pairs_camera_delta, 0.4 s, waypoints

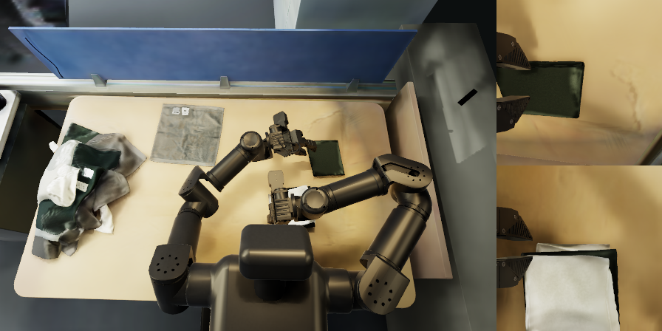R 108 202 1067, 0 36 93, 99 -9 4, 21. L 251 -62 1195, 58 20 79, 80 -32 -51, 34. Camera 1200, 0 -36 -93

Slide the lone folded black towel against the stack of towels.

R: position x=+0 y=+0 z=+0 grip=-1 | L: position x=+21 y=+27 z=+65 rotation rx=+0.0 ry=+0.1 rz=-0.1 grip=-1
